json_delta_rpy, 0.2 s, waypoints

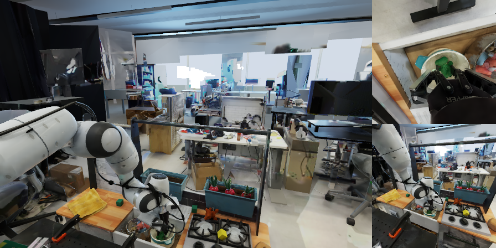R 600 -93 49, -1 -1 -100, 15 99 -1, 41. Camera -38 -477 840, 90 36 -26, 37 -93 0

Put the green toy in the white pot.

{"arm": {"position": {"x": 3.4, "y": 0.1, "z": 5.9}, "rotation": {"roll": 0.2, "pitch": -0.4, "yaw": -1.1}, "grip": 0.71}}
